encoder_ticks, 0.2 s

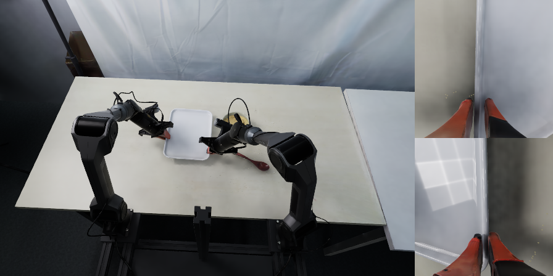R joints 33 111 -60 47 28 -3, 303 -5 45, 14 47 -87, 1 -88 -48, 8. L joints -2 114 -63 -43 49 28, 357 187 48, 8 -49 -87, 0 -87 49, 9. Camera -195 -21 931, 53 3 -85, 7 -100 1
2428,3314,1364,2580,2365,2011,8,2025,3342,1329,1562,2601,2372,9

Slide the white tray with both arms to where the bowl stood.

2542,3262,1415,2579,2291,2108,1,2083,3248,1465,1538,2608,2471,2
